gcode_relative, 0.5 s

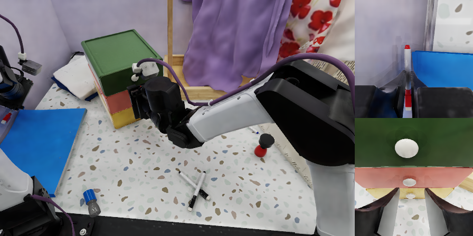R 355 147 123, 82 55 -19, 56 -83 0, 43. L 345 572 60, 50 45 -74, 4 -87 -50, 8. Camera -111 8 568, 66 4 -75, 8 -100 2

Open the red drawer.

T1 G91 G1 X-0.2 Y-0.1 Z-0.8 A-0.1 B0.0 C-0.1 S43.7
T2 G91 G1 X0.0 Y0.0 Z0.0 A0.0 B0.0 C0.0 S0.0
